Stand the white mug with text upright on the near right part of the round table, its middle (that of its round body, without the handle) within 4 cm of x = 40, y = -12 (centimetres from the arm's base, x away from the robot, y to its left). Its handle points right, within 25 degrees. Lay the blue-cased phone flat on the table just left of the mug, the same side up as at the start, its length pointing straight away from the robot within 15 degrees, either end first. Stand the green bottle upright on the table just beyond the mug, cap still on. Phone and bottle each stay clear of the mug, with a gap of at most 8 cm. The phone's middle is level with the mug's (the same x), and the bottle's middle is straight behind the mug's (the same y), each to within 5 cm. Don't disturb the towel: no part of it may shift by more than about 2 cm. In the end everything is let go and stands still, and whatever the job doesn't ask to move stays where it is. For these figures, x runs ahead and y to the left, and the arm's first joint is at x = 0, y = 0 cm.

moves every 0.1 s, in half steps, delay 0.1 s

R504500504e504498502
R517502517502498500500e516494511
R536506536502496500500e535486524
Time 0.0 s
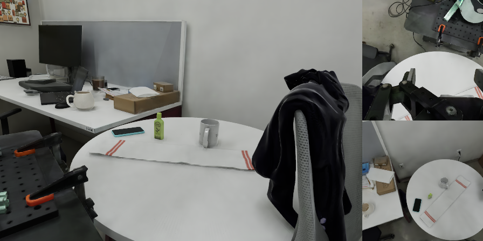C519 R465466361491595471416509554088e372398316

R561512563504494498500e560478543
R584518590506490500500e587472562
R605530615508488500500e612470583
R622544636508488502500e633472603
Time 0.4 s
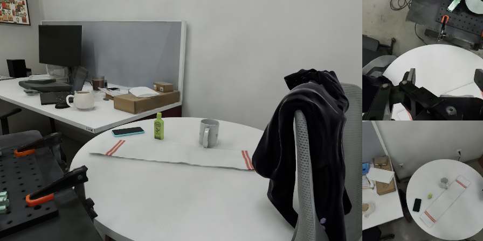C519 R474468370495596473415510551088e380395321

R635562655510486502500e652482619
R644580671510484504500e666496632
R649602681512484505500e675514641
R649624691512484505500e681536649
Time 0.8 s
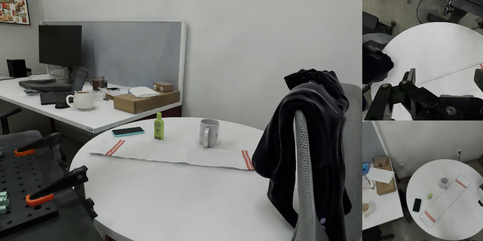C519 R490477389498597478412508546088e395393333

R609594639508488504500e635536611
R605610641510488504500e633554613
R605626651512486503500e629572614
R608654669516486501500e634594623
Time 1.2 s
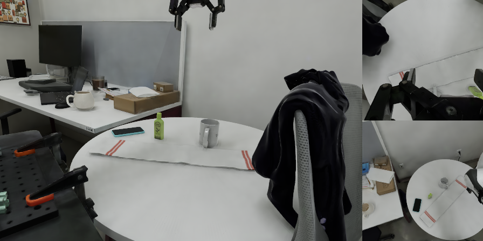C519 R508497413498599483409505540088e419400353

R606686673516486501500e638618631
R578644628512490503500e603596597
R570654620510490502500e596610593
R562658619512490501500e586620586
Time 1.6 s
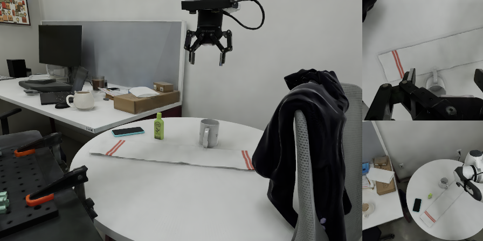C519 R519522433499599488407503536088e434413368

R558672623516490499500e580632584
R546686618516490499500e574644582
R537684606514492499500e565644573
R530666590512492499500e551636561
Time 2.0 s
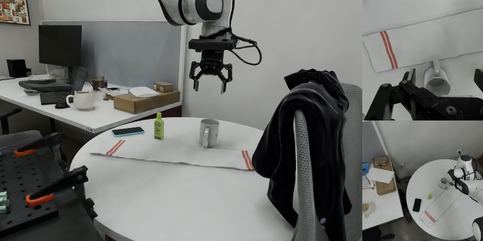C519 R523545446500600494405502532088e443428378

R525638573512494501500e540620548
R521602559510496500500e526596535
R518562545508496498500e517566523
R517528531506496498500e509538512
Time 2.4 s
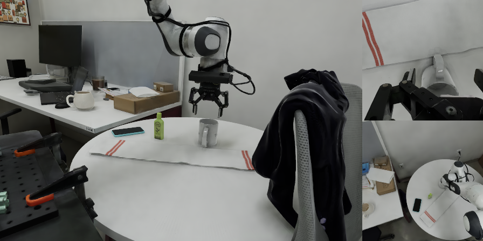C519 R525567455499600497405500530088e449443385

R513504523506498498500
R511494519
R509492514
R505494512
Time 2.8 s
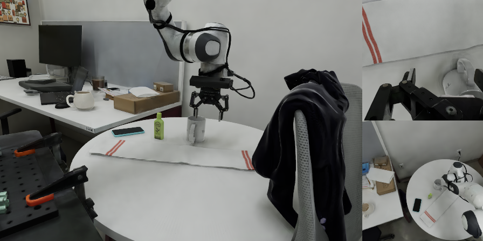C519 R526570457500600498405501530088e450447386

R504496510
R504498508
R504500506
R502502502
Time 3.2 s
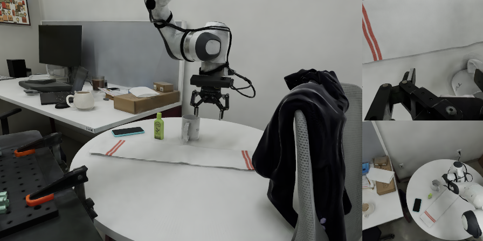C519 R526569458500600500404500530088e450447386

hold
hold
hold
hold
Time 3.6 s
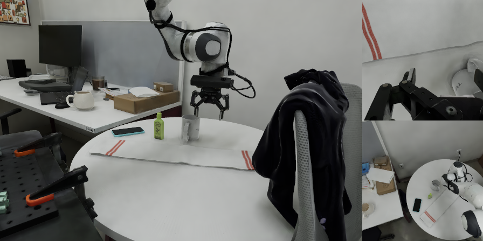C519 R527570458500600500404500529088e450448386

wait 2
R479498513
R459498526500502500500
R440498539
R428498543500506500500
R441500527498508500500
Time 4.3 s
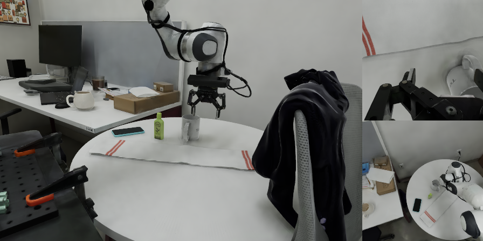C519 R523570463500600501404500528088e449448387

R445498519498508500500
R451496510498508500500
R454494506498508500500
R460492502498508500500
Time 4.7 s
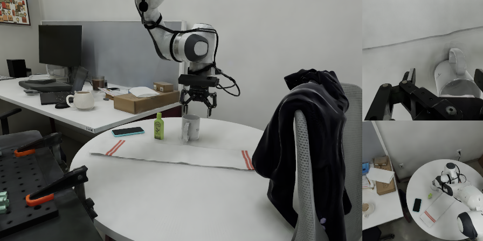C519 R516570469500600501405500530088e446448390

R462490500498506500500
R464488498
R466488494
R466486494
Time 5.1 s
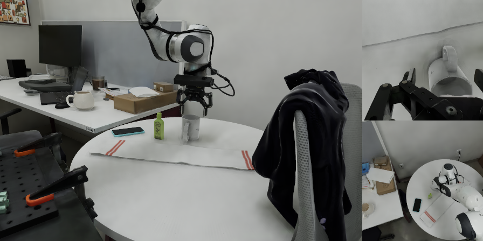C519 R512571471500600501405500530088e444448391

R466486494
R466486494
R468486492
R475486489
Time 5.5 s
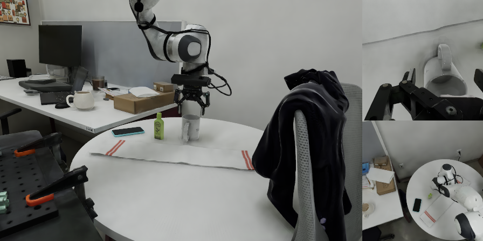C519 R510571473500600501405500530088e443447392

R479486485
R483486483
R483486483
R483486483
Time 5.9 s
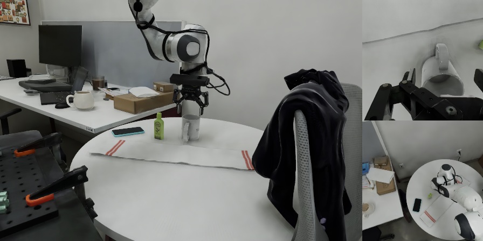C519 R509571474500600501405500531088e443447392

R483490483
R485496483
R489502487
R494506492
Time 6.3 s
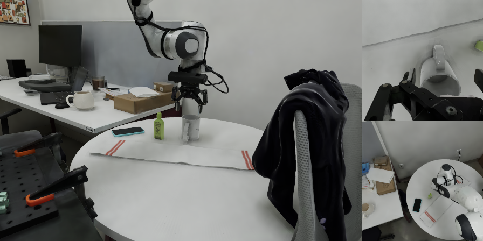C519 R507569472500600501405500532088e442444392

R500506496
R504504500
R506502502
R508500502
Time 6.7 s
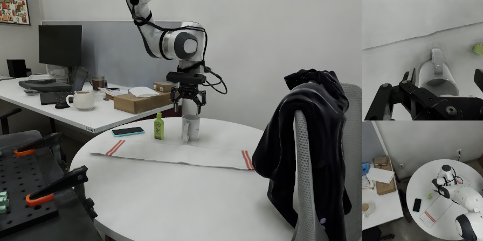C519 R506569471500600500405499533088e442443391

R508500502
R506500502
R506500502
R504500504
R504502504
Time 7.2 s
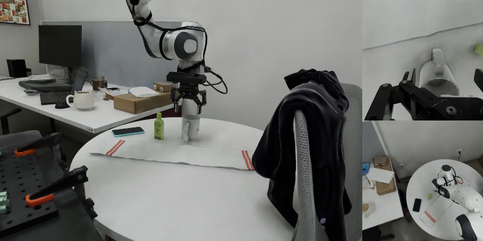C519 R506569471500600500405500532088e442443391

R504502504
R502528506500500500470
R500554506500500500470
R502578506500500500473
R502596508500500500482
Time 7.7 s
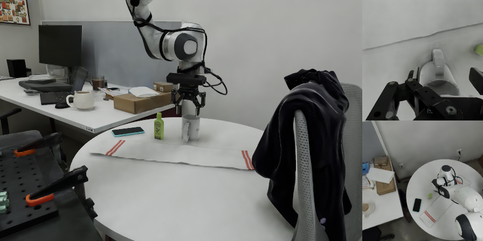C519 R506571471500600500405500532072e442445392

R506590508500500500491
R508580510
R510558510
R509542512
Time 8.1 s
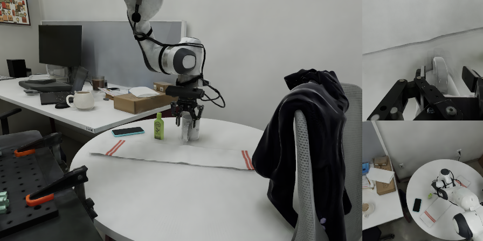C519 R506584470499600499405500532058e444452394

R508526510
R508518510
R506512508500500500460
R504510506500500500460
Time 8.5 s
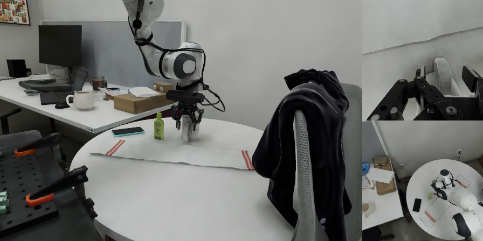C519 R506586471500600500405500532057e444455394

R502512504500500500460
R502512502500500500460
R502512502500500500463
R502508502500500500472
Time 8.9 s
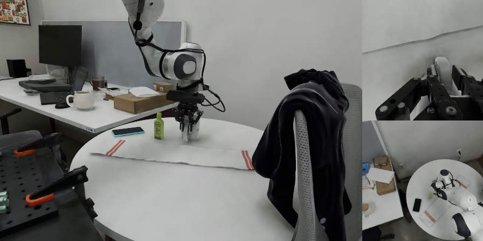C519 R506587472500600500405500532024e444456395

R502504502500500500481
R500504500500500500483
R500504500500500500483
R498504500500500500483
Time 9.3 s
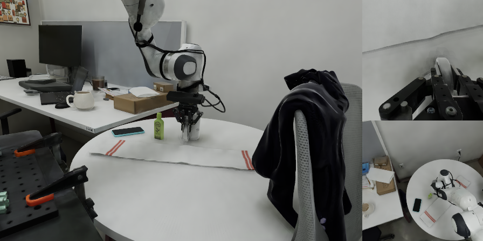C519 R507587472500600500405500532018e444457395

R498482500
R498458500
R498436500
R498414498
R498418496
R494430490
R489450485
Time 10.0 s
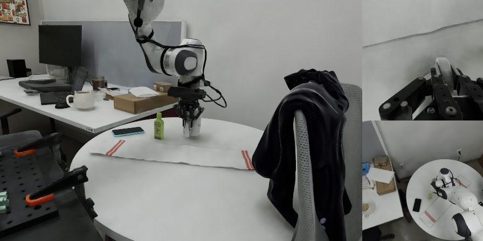C519 R508582474501600501405501532018e444455394

R485464481
R485470481
R485470481
R489474485
